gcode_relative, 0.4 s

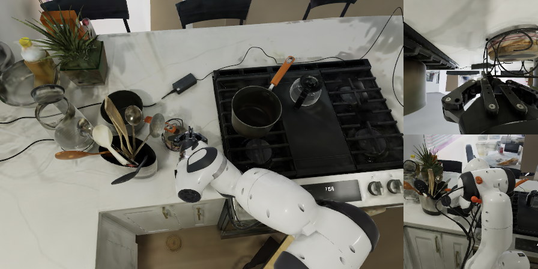R 679 -171 83, 62 -63 -47, 71 70 0, 7. Camera 298 162 1031, 32 -33 -89, -72 -69 0

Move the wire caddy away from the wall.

G91 G1 X-12.9 Y-14.4 Z5.8 A0.1 B0.0 C0.1 S0.0
